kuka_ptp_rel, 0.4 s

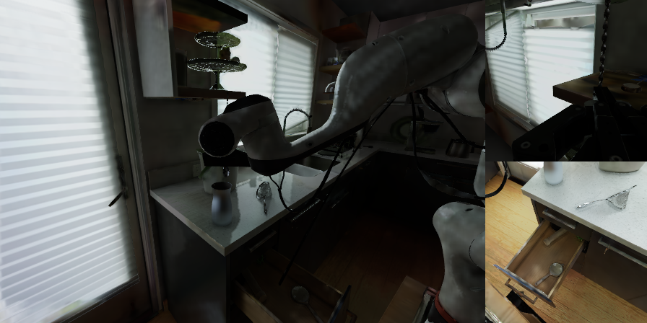R joints 45 6 -7 -107 -93 106 114, 659 224 382, 81 -58 -6, 59 81 2, 4. Camera 56 608 466, 76 -58 -28, -60 -80 2

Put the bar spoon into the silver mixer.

PTP_REL {A1 -3.72, A2 -3.87, A3 -2.46, A4 -1.60, A5 11.98, A6 7.85, A7 -8.48}
GRIP(0.0)
